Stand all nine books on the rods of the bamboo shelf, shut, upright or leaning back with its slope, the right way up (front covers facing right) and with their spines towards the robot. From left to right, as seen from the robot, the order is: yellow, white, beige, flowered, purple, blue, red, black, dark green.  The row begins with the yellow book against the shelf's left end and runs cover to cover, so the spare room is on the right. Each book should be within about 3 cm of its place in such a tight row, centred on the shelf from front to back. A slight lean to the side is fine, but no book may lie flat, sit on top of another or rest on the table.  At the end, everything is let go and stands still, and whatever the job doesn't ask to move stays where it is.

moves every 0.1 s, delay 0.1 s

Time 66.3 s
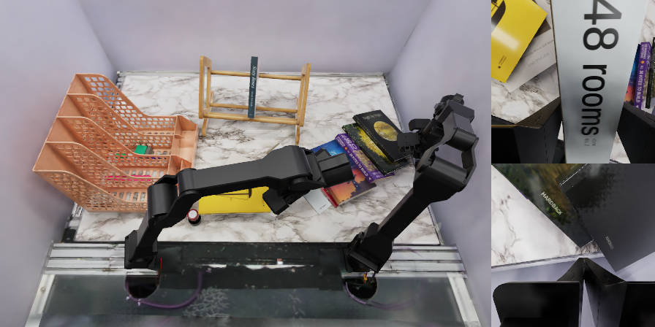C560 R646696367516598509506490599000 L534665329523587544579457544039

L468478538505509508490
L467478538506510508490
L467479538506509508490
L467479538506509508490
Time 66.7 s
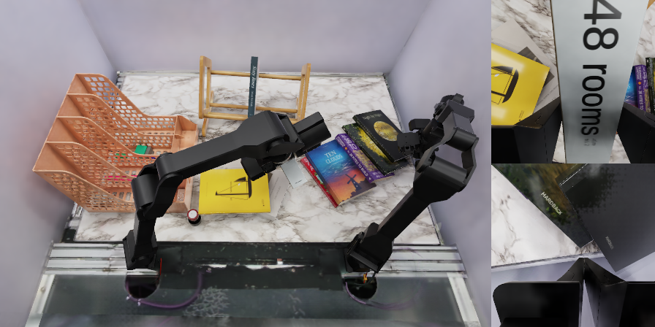C560 R646696367516598509506490599000 L521655345519586548588464530038

L467480538507509508490
L467480538507509508490
L467482539507509508490
L467483540507508508490
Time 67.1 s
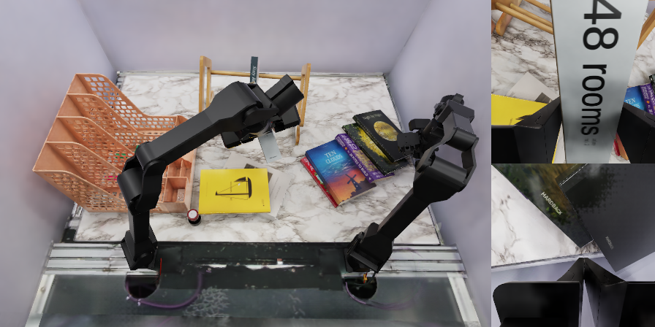C560 R646696367516598509506490599000 L509648359516583553594470518039

L467485541507508509490
L468487543507508509490
L470493545506508509490
L472499546505507509490
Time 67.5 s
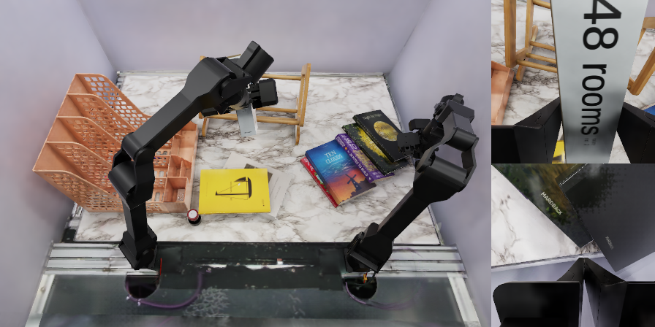C560 R646696367516598509506490599000 L496641377513579559598481504038

L476509547503507508490
L478515547502506507490
L484520539501505506490
L489520531500504504490
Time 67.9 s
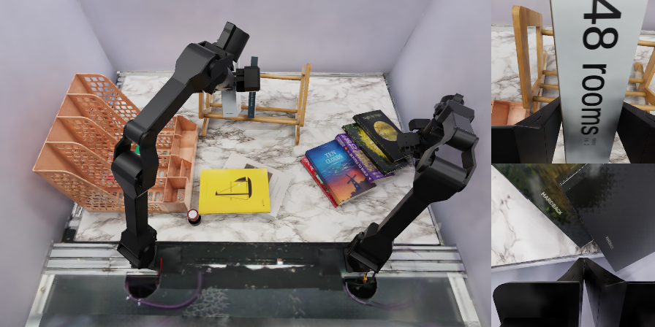C560 R646696367516598509506490599000 L485644399510578562600492493038

L496512516
L499505505
hold
hold
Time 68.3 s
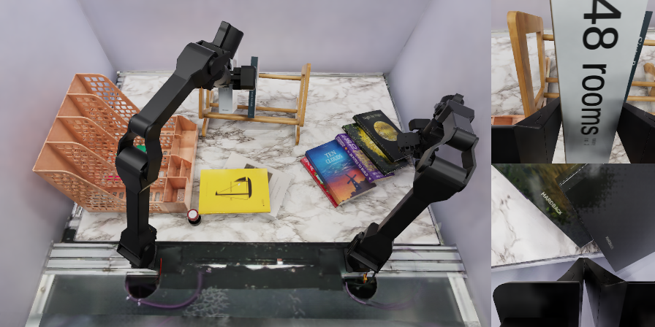C560 R646696367516598509506490599000 L483648405510578561599495490038

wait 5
L499504504
L497507508500500501490
L495514514499501502490
L494521519498502503490
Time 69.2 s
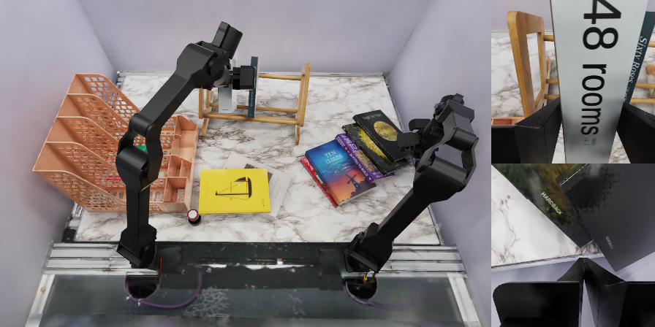C560 R646696367516598509506490599000 L482650407509578561599495491038

L492525522498503503490
L491527523498503503490
L492523519
L493519514499502501490
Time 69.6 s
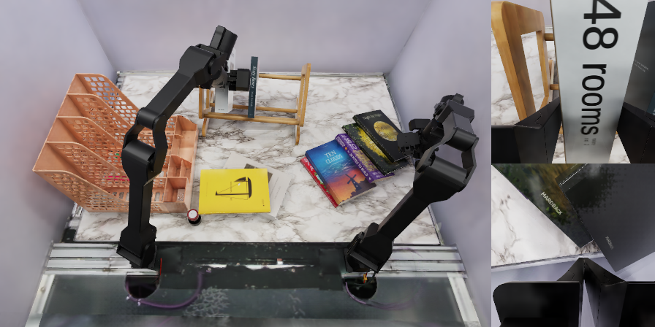C560 R646696367516598509506490599000 L480659414509580559599498488038

L497513507
L500511503
L500506500500500500514
L500502500500500500511
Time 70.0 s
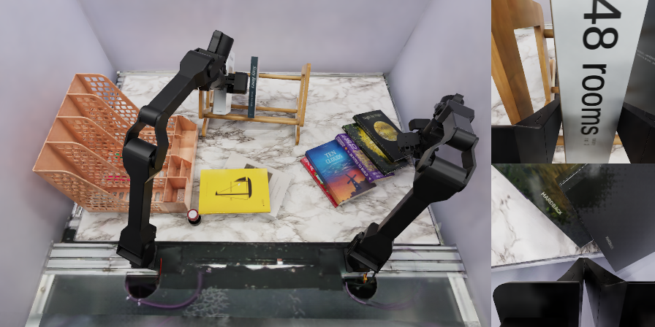C560 R646696367516598509506490599000 L478665418509581558599499486038

L500499500500500500510
hold
hold
hold
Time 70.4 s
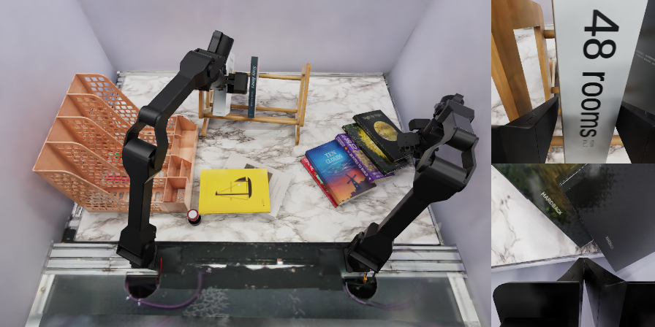C560 R646696367516598509506490599000 L478665418509581558599499486047

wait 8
L499496493
L499491487
L498484474
L497477465500499499500
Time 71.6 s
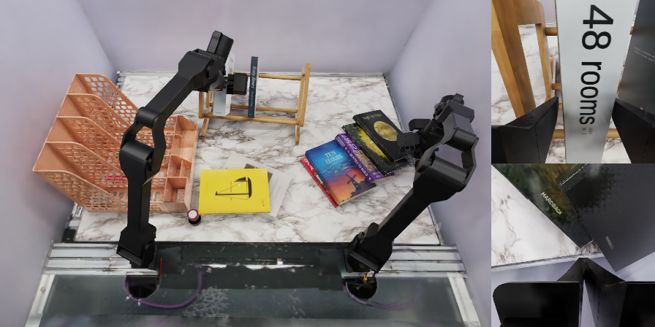C560 R646696367516598509506490599000 L477663415509581558599499486047

L504488453497489493500
L511500445494481486500
L516511441493476482513
L516514442493475482513
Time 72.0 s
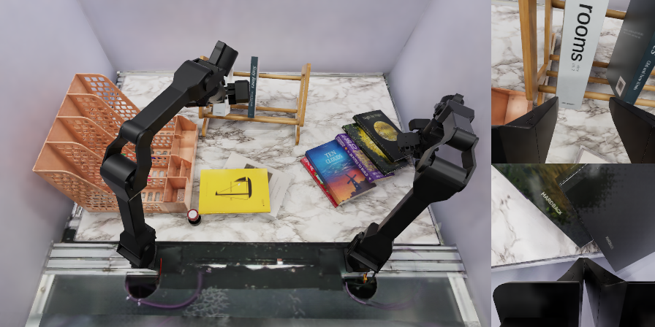C560 R646696367516598509506490599000 L480660394509583556599487504051

L515514442493475481518
L515515442493475480510
L513516442493475480519
L513517442493475481511
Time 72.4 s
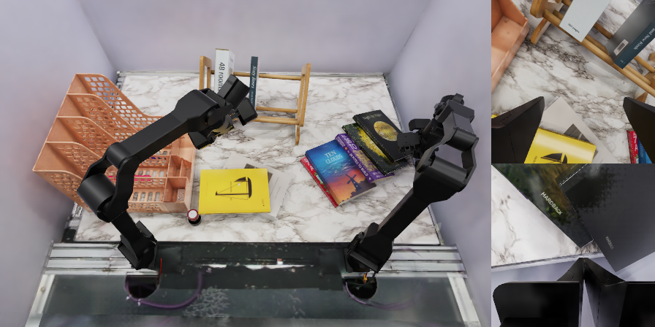C560 R646696367516598509506490599000 L486666368512585551585464539076

L513517442493474480507
L512519443493474479500
L511523444493474478500
L510526445492474478500
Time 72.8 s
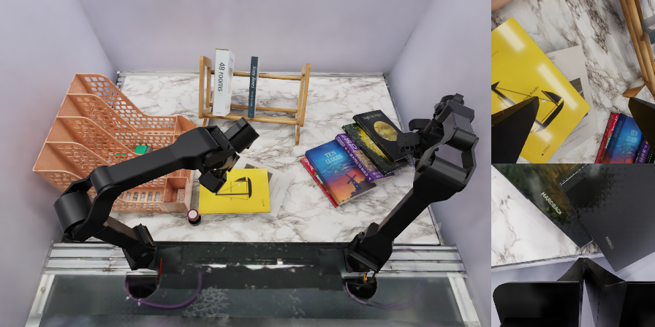C560 R646696367516598509506490599000 L493674343519585549552450569084

L508534451493474479500
L507540456494474480500
L503537470496479484500
L501529482497485489500
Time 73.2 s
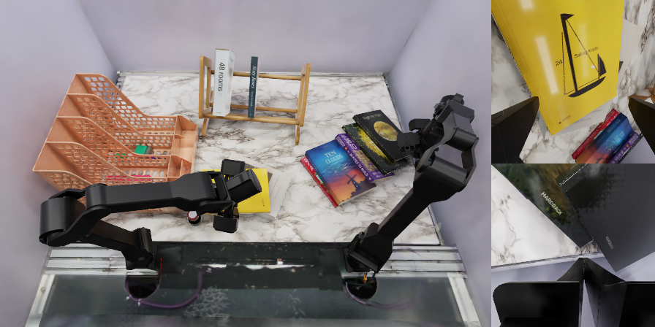C560 R646696367516598509506490599000 L498688323525584549509448585084

L500515493499493495500
L500505498500497498500
hold
hold
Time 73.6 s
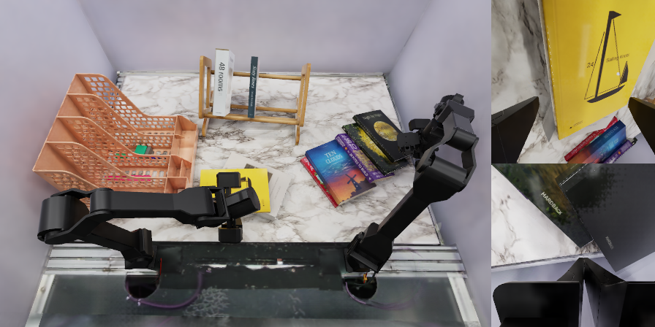C560 R646696367516598509506490599000 L499693320527582550497449586084

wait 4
L506506504499500501500
L513511509
L512516511499501501500
L509516511
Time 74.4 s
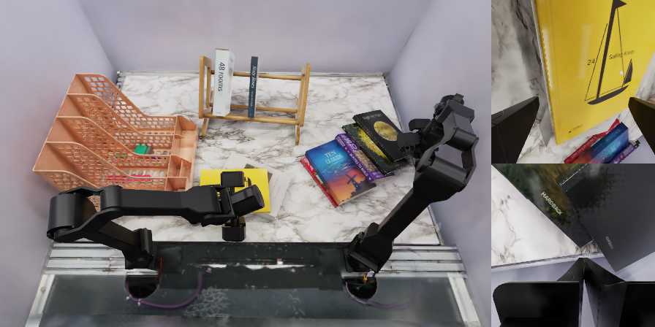C560 R646696367516598509506490599000 L501695322526583550497449586084

L506518510
L506518510
L504514505500500501490
L501509501500500501490
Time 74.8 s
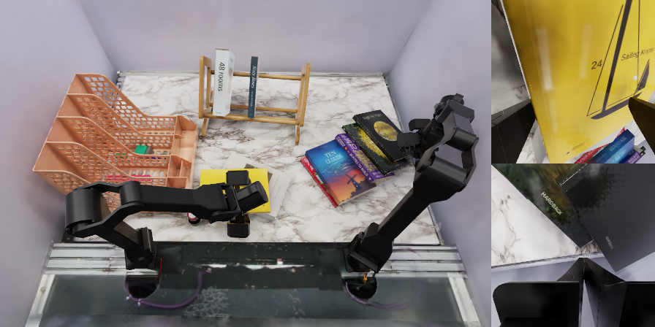C560 R646696367516598509506490599000 L505703327526583549498450586081

L500501498500500500490
L499497496499500500493
L499492495499500500484
L500489495499500500488
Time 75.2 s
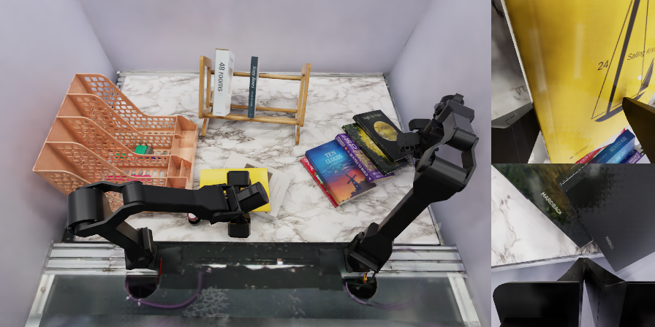C560 R646696367516598509506490599000 L505702326526583550498449586067

L500486496500500500484
L500486497499500501489
L501483499499500500485
L500482501500500500490
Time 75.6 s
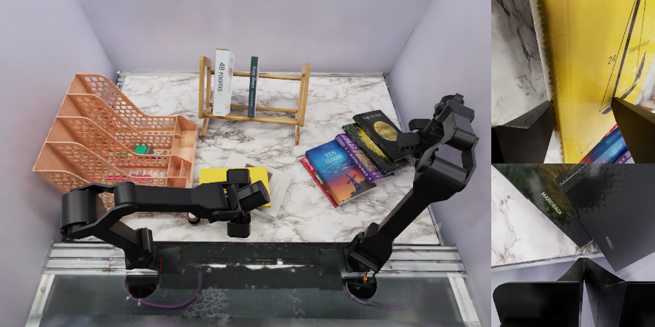C560 R646696367516598509506490599000 L505697325525583550499449586047

L500480504500500500486
L500479506500500500491
L500478508500500500489
L500479509500500500493
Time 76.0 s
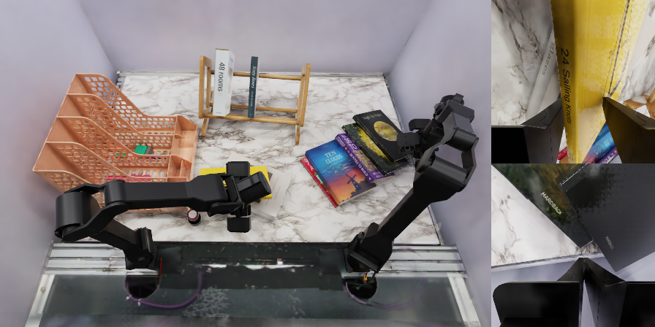C560 R646696367516598509506490599000 L505689327525583549498449586031

L500481511499500500491
L499482513500500500494
L500483514500500499493
L500485515500500500495
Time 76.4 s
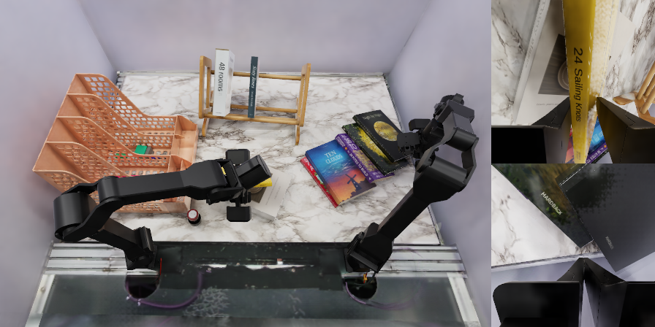C560 R646696367516598509506490599000 L505681332525583549498450586020

L500485517500500500493
L499484520500500500495
L500490513500500500485
L500497504500500500486
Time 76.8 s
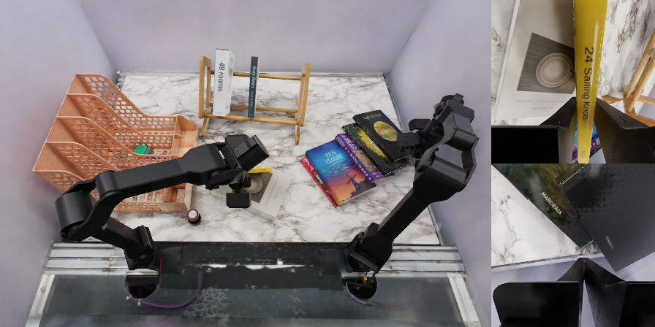C560 R646696367516598509506490599000 L505676338525583549498450586014

L501501499500501500490
L500500500500500500490
L500501499499500500490
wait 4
L500493501501501500490
L500486502501503501490
